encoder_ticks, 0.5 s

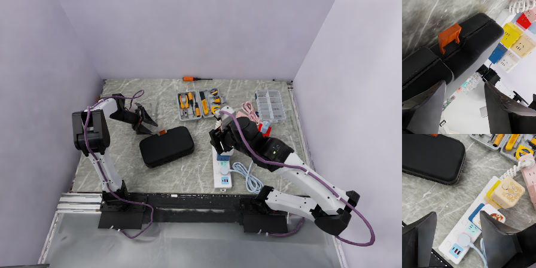R joints 52 55 64 -42 8 5, 193 -93 281, 63 57 -52, 67 -74 0, 55. L joints 8 116 79 -55 52 -21, 343 209 91, 8 -79 -61, 45 -51 73, 49. Camera -192 -40 976, 50 1 -87, 2 -100 0
2635,2669,2782,1573,2143,2105,55,2134,3366,2942,1418,2641,1815,49

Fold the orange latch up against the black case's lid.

2566,2580,2746,1446,2195,2159,88,2153,3354,2885,1517,2684,1935,50
